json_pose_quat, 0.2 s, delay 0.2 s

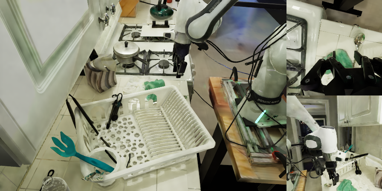R 355 -136 111, 4 8 -100, -21 97 7, 54. Camera 474 644 684, 4 -73 -68, -100 -6 0
{"arm": {"position": [0.355, -0.136, 0.111], "rotation": [0.024, -0.106, 0.993, 0.038], "gripper": 0.054}}

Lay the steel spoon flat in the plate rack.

{"arm": {"position": [0.333, -0.093, 0.087], "rotation": [0.021, -0.137, 0.990, 0.030], "gripper": 0.055}}
